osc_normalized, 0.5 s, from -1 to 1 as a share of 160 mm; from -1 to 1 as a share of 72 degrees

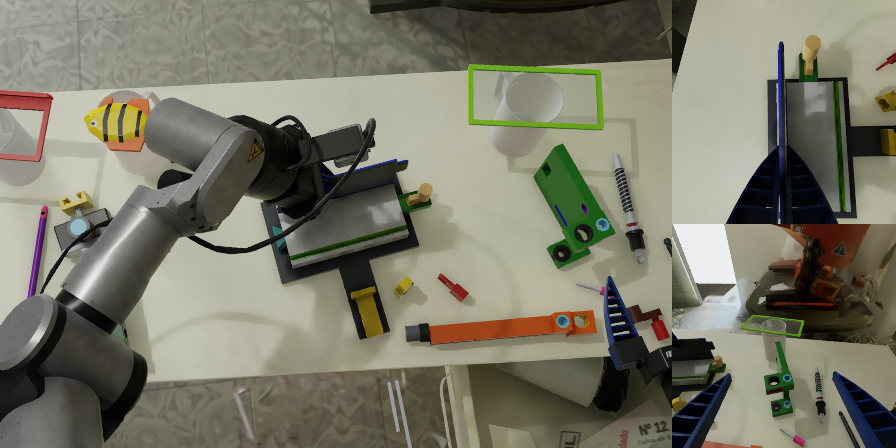R 339 -325 238, 93 24 -26, 25 -97 -1, 102. L 497 47 89, 15 -47 -87, -96 -28 -1, 5. Camera 138 31 1125, 28 1 -96, 2 -100 0

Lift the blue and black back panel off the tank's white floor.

[0.000, 0.000, 0.000, 0.000, 0.000, 0.000, -1.00, -0.005, -0.004, 0.087, -0.001, 0.002, -0.001, 1.00]
